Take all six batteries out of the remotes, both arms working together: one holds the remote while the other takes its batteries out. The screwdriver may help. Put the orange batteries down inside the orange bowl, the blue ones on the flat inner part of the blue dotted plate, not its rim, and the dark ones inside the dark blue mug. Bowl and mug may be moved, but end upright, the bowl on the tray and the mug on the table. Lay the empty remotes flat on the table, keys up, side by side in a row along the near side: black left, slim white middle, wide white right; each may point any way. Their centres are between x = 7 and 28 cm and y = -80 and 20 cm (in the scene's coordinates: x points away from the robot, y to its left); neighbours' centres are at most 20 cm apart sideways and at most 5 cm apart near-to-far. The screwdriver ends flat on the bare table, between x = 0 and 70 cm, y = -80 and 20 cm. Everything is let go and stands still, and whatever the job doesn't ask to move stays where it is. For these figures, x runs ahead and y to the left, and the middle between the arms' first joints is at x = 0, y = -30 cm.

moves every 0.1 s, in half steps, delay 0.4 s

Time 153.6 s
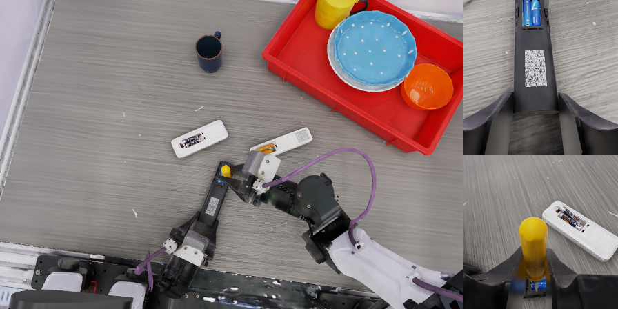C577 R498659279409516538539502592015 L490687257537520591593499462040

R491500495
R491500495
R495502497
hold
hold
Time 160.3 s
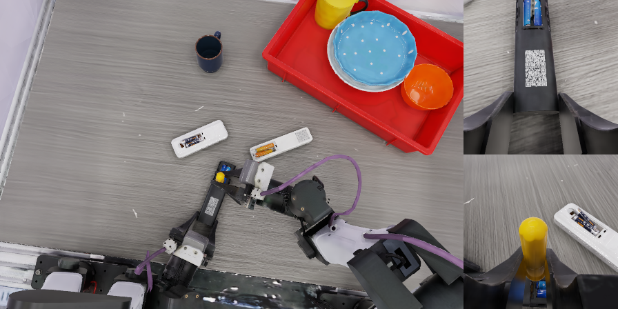C577 R495665277405509530531499595015 L490687257537520591592500462040

R514522499494504494490
R513520498494504494490
R512520499495504493490
R510520499495504493490
R510520499495504493490
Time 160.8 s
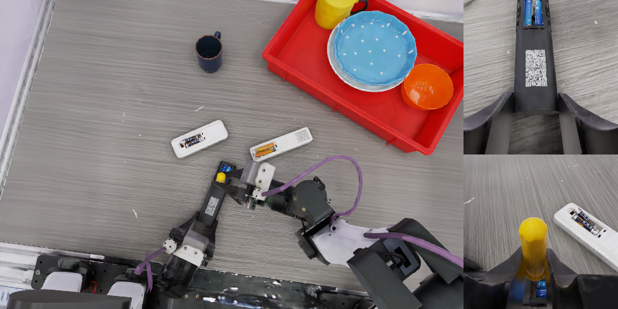C577 R495665277405508530530499595015 L490687257537520591592500462040

R510522499495504493490
R510520499495504493490
R509520500495504493490
R509520500495504493490
R510520499495502493490
R509520500495504493490
R500516504494504494490
R491510509494504494490
R486508509495504493490
R483504511495504493490
R480504503508504489490
R477504492526504485490
R478506486543506480490
R480508478548506478490
R488508484539506482490
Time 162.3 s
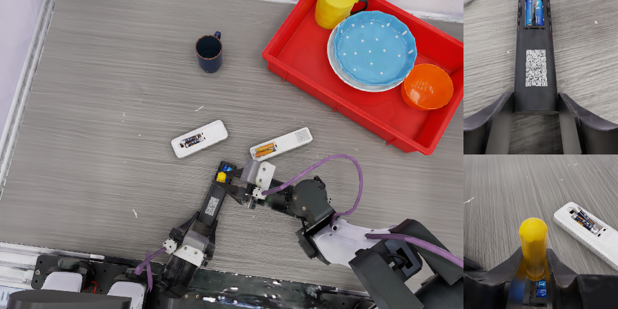C577 R495665277405509530530500595015 L490687257537520591592500462039

R491510486536506483490
R491510488534504484490
R493508492530506487490
R493510492530504487490
R493512492533504486490
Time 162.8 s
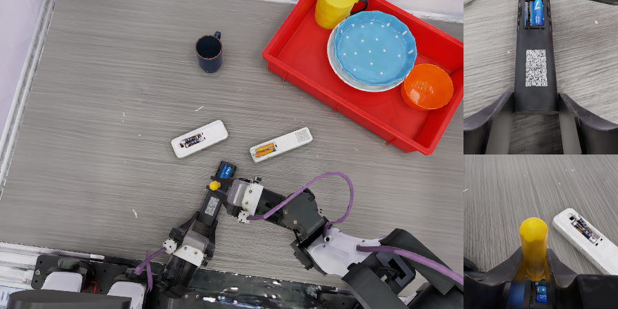C577 R492666274406510533530480593015 L490687257537520591593500462039

R492514489535504485490
R493512492535506485490
R495510497527506487490
R497508501519506490490
R498506504510506494490
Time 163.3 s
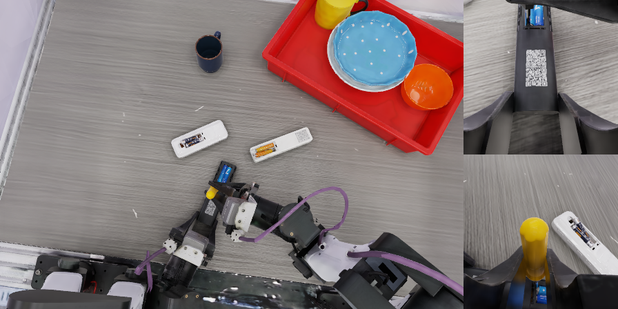C577 R491666271407510534529466589015 L490687257537520591593500462039

R496502498
R493502496
R492500493
R493500496
R494500494
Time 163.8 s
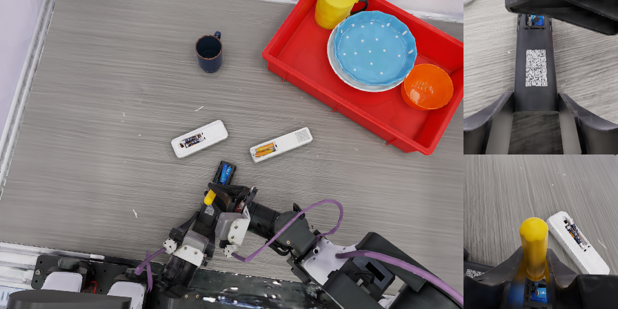C577 R491667270408511537527452583015 L490687257537520591593501462039

R494500494
R494500494
R496500495
R496500495
R496500495
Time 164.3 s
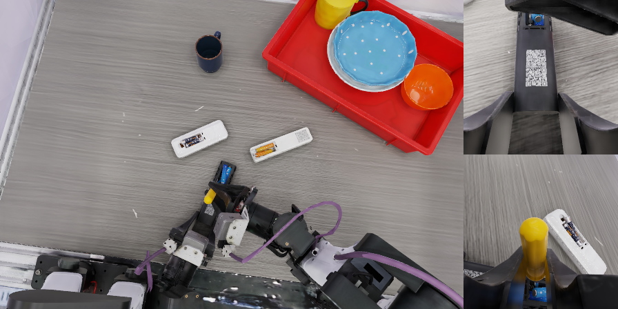C577 R491668270409511539529451582015 L490687257537520591593501462039

R498492504484496505490
R501486512472496510490
R501472519460496515490
R498462517452494517490
R498452517452494517490
R499442515453492520490
R500432521456492522490
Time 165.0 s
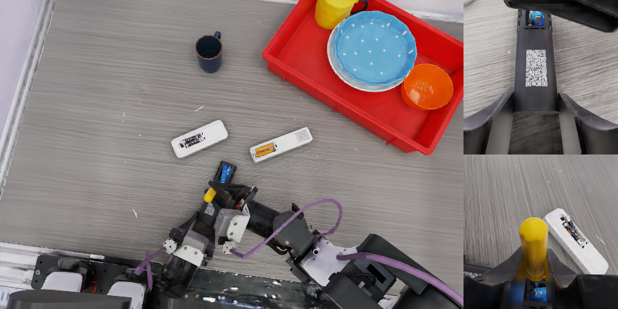C577 R491667272409511540531456584015 L490687257537520591593501462039

R504420527460492524490
R501416523477492522490
R498412517491492520490
R490414510508490518490
R485414506517490518490
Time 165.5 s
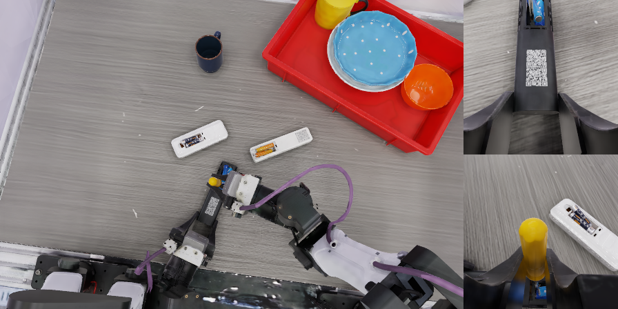C577 R493665276409519536535491593015 L490687257537520591592500462039

R485414503522488519490
R485414503524488518490
R485414503524488518490
R483414502524488518490
R483416502524488518490
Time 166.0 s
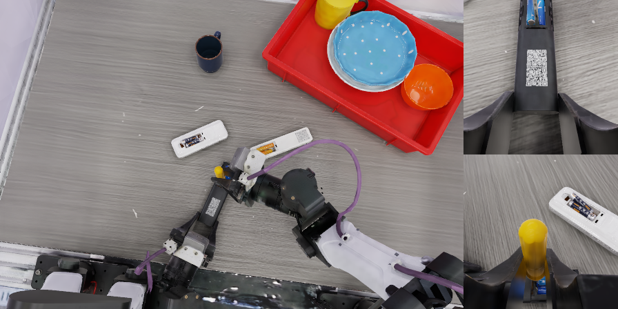C577 R495665279410524535538508592015 L490687257538520590592500461039

R482424504524488518490
R486448509520494513490
R494472515516502509490
R499488515512506504490
R501496514508506502490
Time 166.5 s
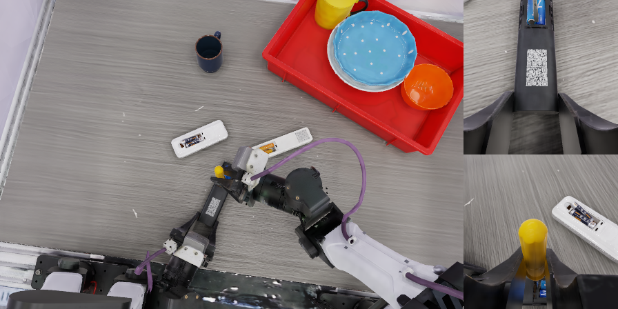C577 R494660278407520532534507594015 L490687257538520590592500461039

R504504514504506500490
R505510512502506496490
R504514509500506496490
R502512505
R503510504
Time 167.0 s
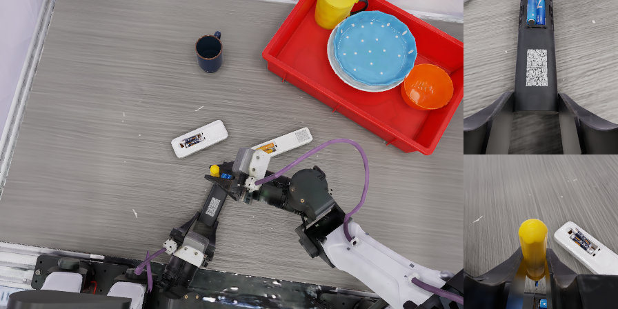C577 R492653278405512530530502595015 L490687257538520590592500461039

R502510501
R503508499
R501506498
R501506498
R500506496
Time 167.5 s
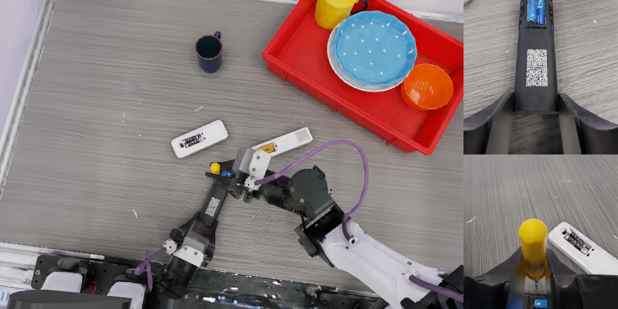C577 R493654279406512532533500595015 L490687257538520590592500462039

R499504497
hold
hold
hold
hold
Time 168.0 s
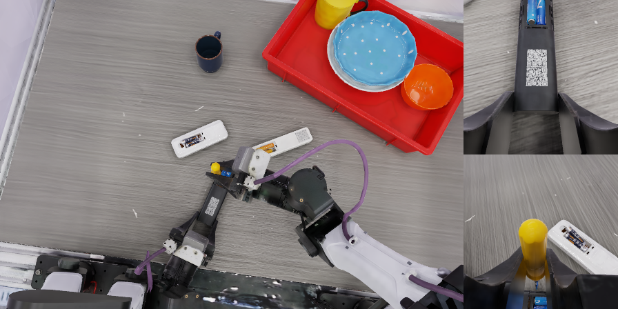C577 R493654279406513533533501594015 L490687257537520591592500462039

hold
R512502502499500497490
R525506504497500494490
R528514504497500494490
R528514504
R516514495
R508520489503494499490
R505520487502494501490
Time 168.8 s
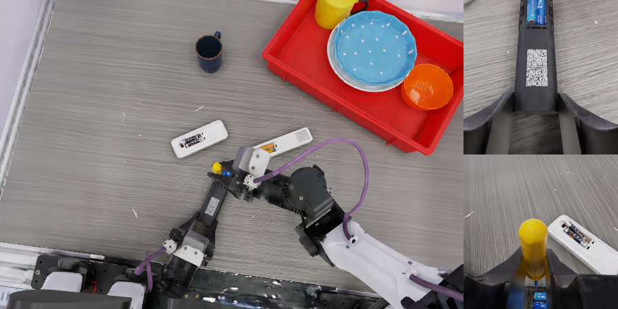C577 R494656280407516533534502594015 L490687257537520591592500462039

R503522486502494501490
R504522484502494501490
R506514485502494501490
R506514485
R506514485
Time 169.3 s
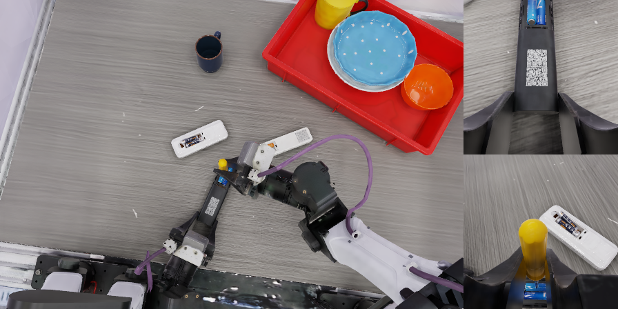C577 R496659282408517534535502594015 L490687257537520591592500462039

R505516487
R508520486
R508518486
R509520484
R509520484
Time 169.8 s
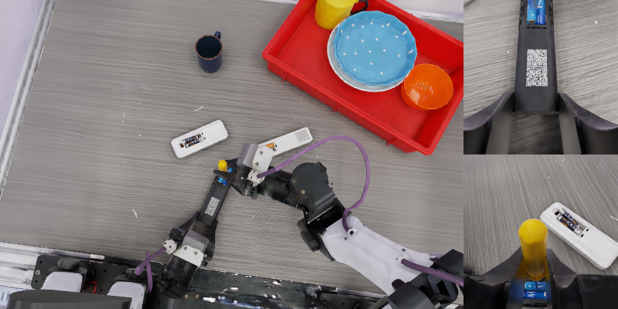C577 R496661282407517534534502594015 L490687257537520591592500462039

R510520485
R511520483
R511520483
R511520483
R510520485
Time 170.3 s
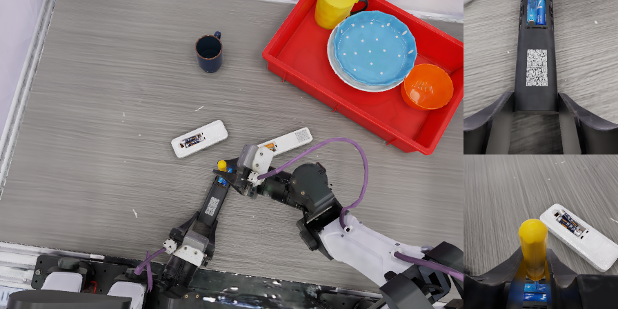C577 R496661282407515533534500594015 L490687257537520591592500462039

R508520486
R506518489
R503516490
R500508496
R500506496
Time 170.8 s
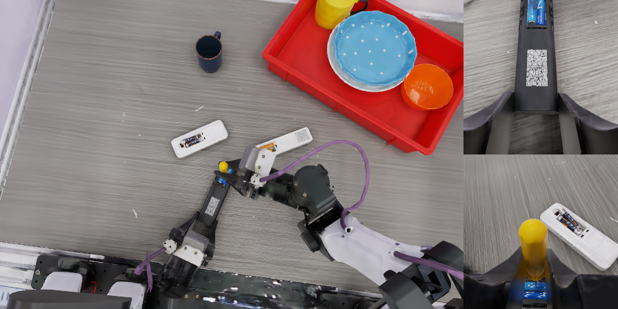C577 R497662281407515533533500594015 L490687257537520591592500462039

R500506496
R500506496
R499506497
R500506496
R499506497
R499506497
R499506497
R501506498
R501506498
R505504498498506499490
R509502496498512499490
R508502493498512499490
R505504491496512498490
R499504488496510500490
R497506485496508500490
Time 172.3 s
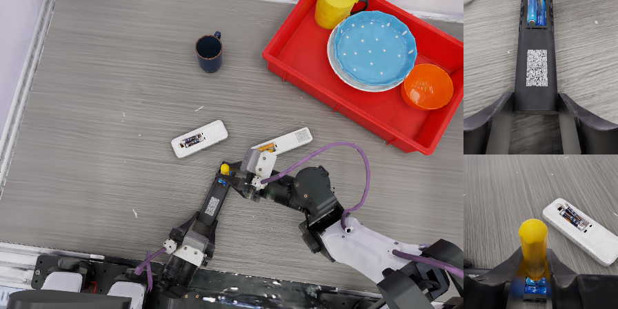C577 R497663280407515532533500594015 L490687257537520591593500462039

R494506481496506500490
R492506477494504499490
R493506480494504499490
R494506478494504499490
R494506478494504499490
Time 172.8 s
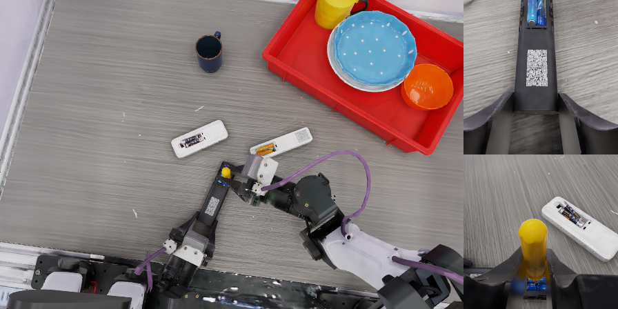C577 R498663279408515536536499593015 L490687257537520591593500462039

R494508481494504499490
R496506486494502499490
R495500488495500502490
R496500486495500502490
R495500488495500502490
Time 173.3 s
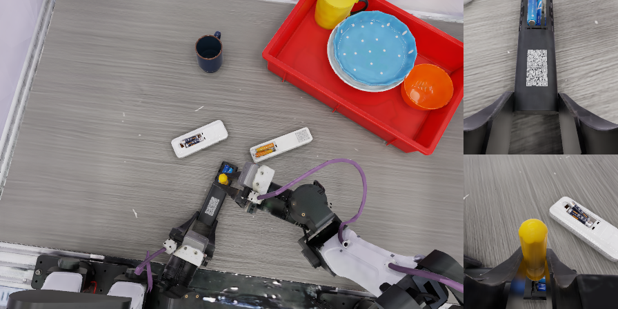C577 R497663276408515537537498593015 L490687257537520591593500462039

R495500488495500502490
R495500488495498502490
R495500488495498502490
R495500488495496502490
R497500489495496502490
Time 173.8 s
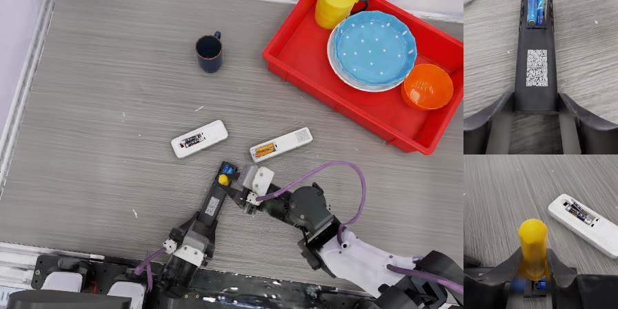C577 R497664276409516539539498592015 L490687257537520591593500462039

R497500489495496502490
R497500489495496502490
R497500489495496502490
R495500488496494500490
R495500488497494501490
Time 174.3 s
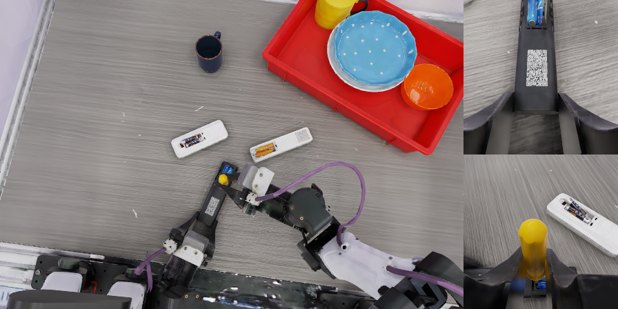C577 R497664276410516540540498592015 L490687257537520591592501462039

R494500490497494501490
R494500490497494501490
R494500490497494501490
R494500490
R499508493
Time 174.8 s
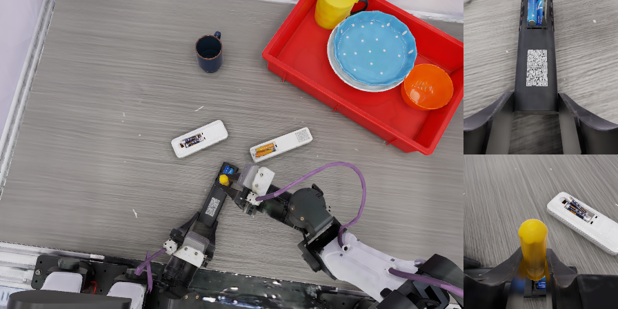C577 R497664276410517540541499591015 L490687257538520590592501461039

R504514493
R506518494
R507522495
R509528496497494501490
R510532499497494501490
R512538499
R511536501496496495490
R509534505497498494490
R509532505496498491490
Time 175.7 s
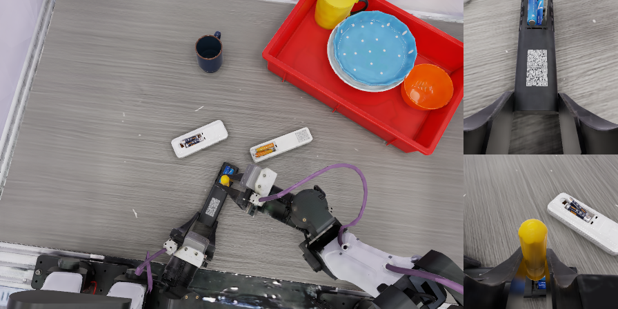C577 R498664276409514540540499592015 L490687257538520590592501461039

R509532505496500491490
R509534505496500491490
R509532505496500491490
R509532505496500491490
R509530505498500492490
R507530504496500491490
R506528506496502491490
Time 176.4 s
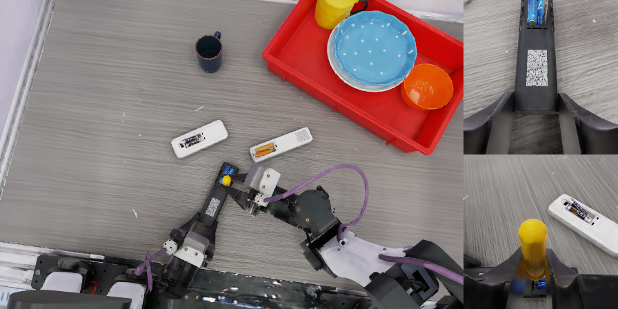C577 R498664275408512538539500592015 L490687257538520590592501461039

R506528506496502491490
R506528506496502491490
R506526506496502491490
R506526506498502492490
R506526506498502492490
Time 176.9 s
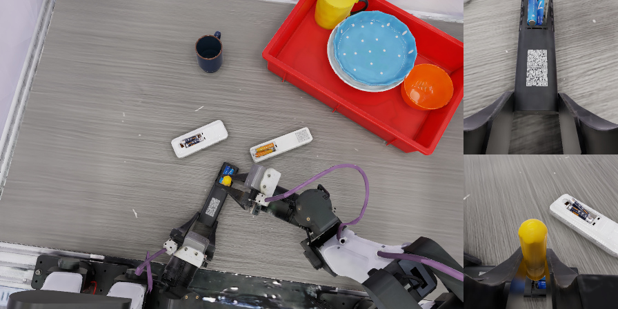C577 R498665275408511537537500593015 L490687257538520590592501461039

R506526506498502492490
R506526506496504491490
R506526506496504491490
R506524506496504491490
R506524506496504491490
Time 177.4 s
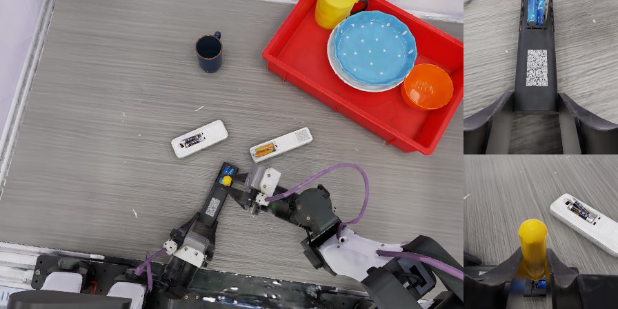C577 R498665275408511537537500593015 L490687257538520590592501461039

R506524506498504492490
R506524506498504492490
R506524506498504492490
R507524504498504492490
R507522504498504492490
R507522504498504492490
R507522504498504492490
R507522504498504492490
R498520499512504486490
R489514492527504480490
R486518483540506476490
R487520477546508473490
R494520478546510475490
R498520483540510476490
R499520486536508479490
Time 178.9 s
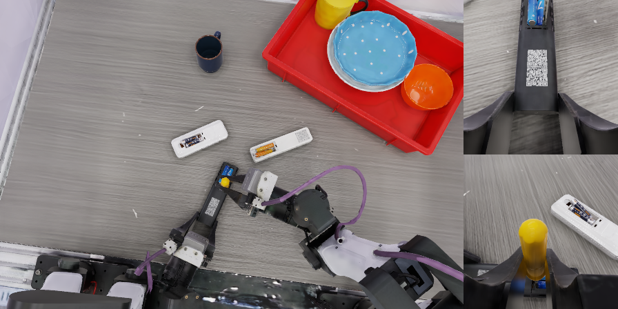C577 R497665275408512536536494593015 L490687257537520591592501462039

R499520488533508481490
R501520489533508481490
R501520489533508481490
R501520489533508481490
R503520495527508483490
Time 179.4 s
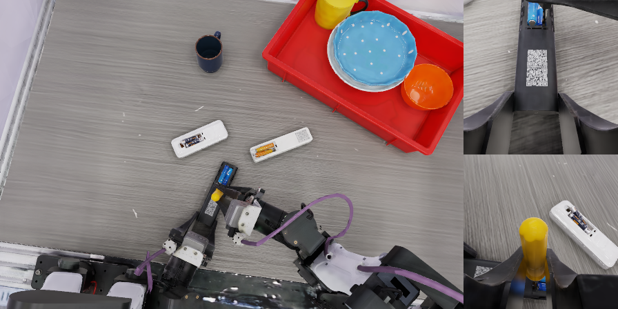C577 R494666270409513540534467588015 L490687257537520591593501462039

R506510497516508491490
R506506501505508496490
R508504502501508498490
R509504505498508499490
R509502505497508501490
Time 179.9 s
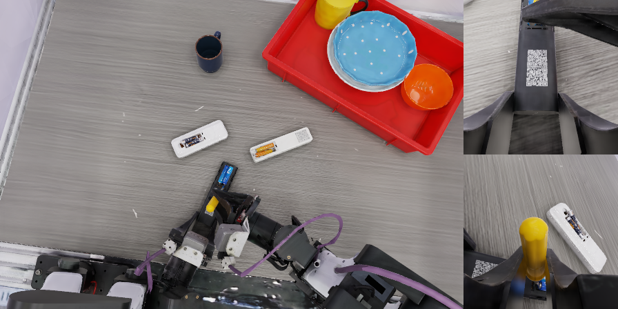C577 R492668267410513542530447579015 L490687257537520591593501462039

R509502505497508501490
R509502505497508501490
R509502505497506501490
R506502506497506501490
R506502506
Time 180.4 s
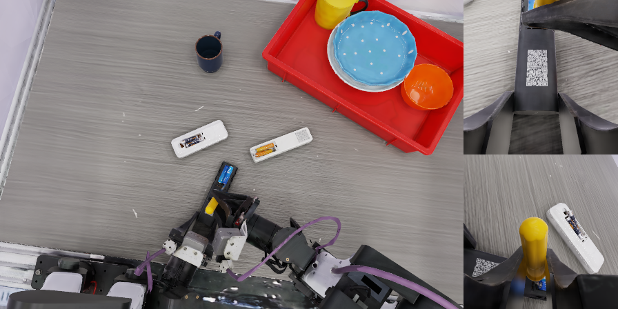C577 R492669266411513543529445578015 L490687257537520591593501462039

R504502505
R504502505
R504504505
R503504504
R504504502
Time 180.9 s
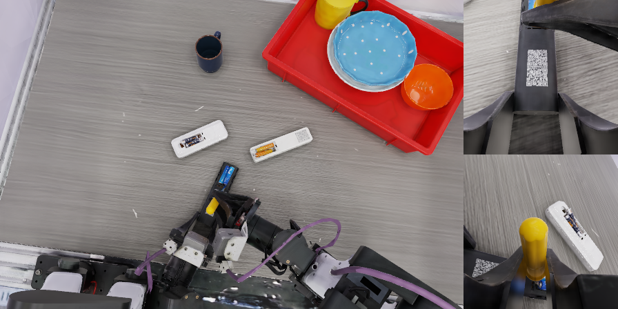C577 R493669266411513544531445578015 L490687257538520590592501462039

R504504502
R502504501
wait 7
R501492510486500504490
R502480517475500509490
R501468523463500514490
R498460524455498516490
R497448523455496521490
R495436522456496522490
R496424525459494526490 L496500503
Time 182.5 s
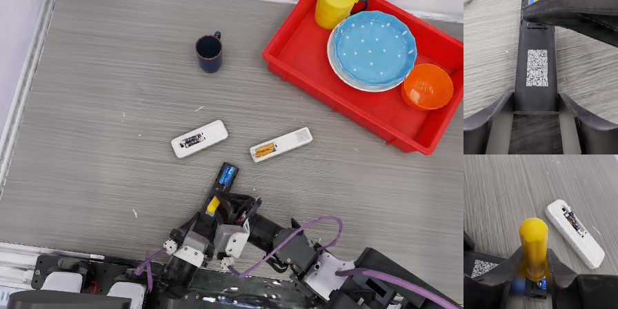C577 R493668267412514545533451580015 L490687257538520590592500461039

R496414528462494527490 L496498503
R495412527469490529490 L494498503
R490408527477490531490 L493500505
R483410518494488528490 L491500504
R475408512507486524490 L491500504
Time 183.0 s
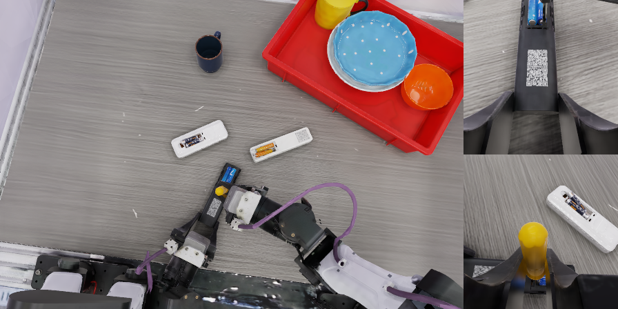C577 R497666273413523543540482590015 L491687256539521590592500460039

R474408506520484522490 L491500504
R472408505525484520490 L491500504
R473408504527484521490 L491500504
R472408505527484521490 L491500504
R473410504527484521490 L491500504
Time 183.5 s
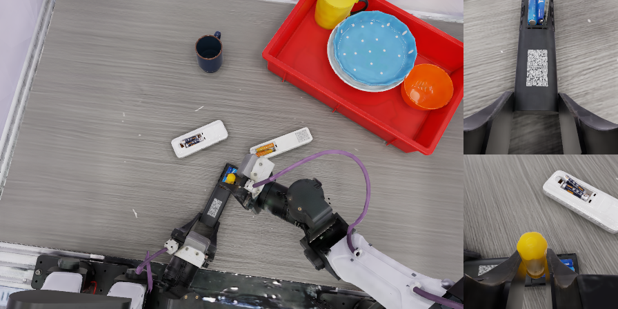C577 R500666277414529541545507589015 L491687256539521590592499460039

R473414504528484520490 L491500504
R472422505526486519490 L491500504
R477436506521490516490 L491500504
R486454517519500510490 L491500504
R495466522519508508490 L492500502
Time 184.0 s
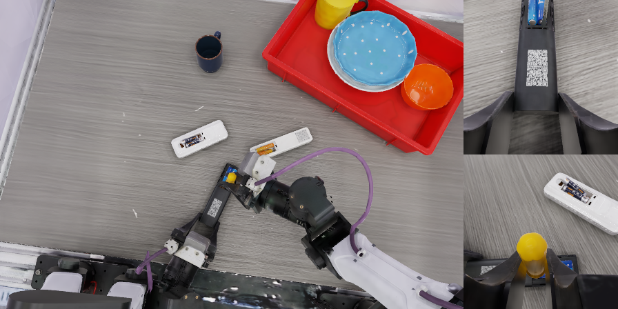C577 R500664277413527540543507590015 L491687256539521590592499460039

R499474522517510507490 L492500502
R502480522513510505490 L495500502
R505488521510510503490 L495500502
R506496515504508500490
R506502510
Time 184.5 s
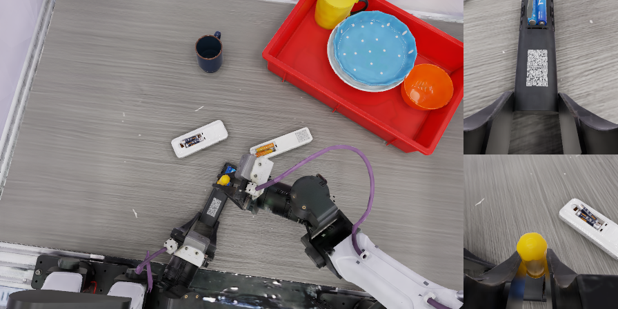C577 R496657275408520532534506594015 L491687257539521590592499461039

R504506505
R504506502
R503506499
R501506498
R501506498
